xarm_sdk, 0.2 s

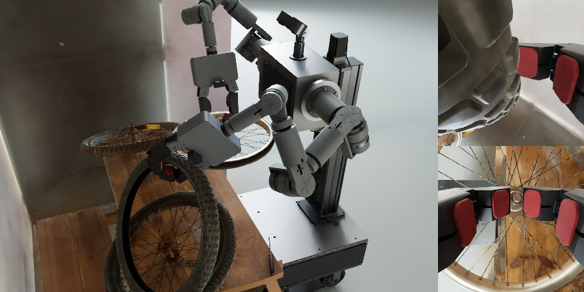R 313 -11 300, 0 40 -92, 100 0 0, 3. L 670 324 394, 71 -35 -61, 64 -4 77, 1. Camera 866 1477 1285, -28 -78 -56, -94 34 0
right.set_servo_cartesian([312.8, -11.4, 300.4, -179.8, -23.7, 90.1])
right.set_gripper_position(23)
left.set_servo_cartesian([670.4, 323.5, 394.3, 128.4, 11.5, 72.6])
left.set_gripper_position(9)

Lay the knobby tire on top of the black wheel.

right.set_servo_cartesian([312.3, -6.0, 294.9, -179.7, -23.6, 89.9])
right.set_gripper_position(0)
left.set_servo_cartesian([663.2, 324.1, 388.8, 129.9, 11.5, 72.8])
left.set_gripper_position(0)
